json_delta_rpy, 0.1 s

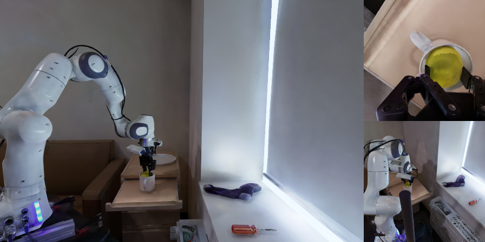R 574 5 82, 0 0 -100, 15 99 0, 56. Camera -197 -842 527, 79 61 -12, 61 -79 0

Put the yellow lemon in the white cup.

{"arm": {"grip": 0.24}}
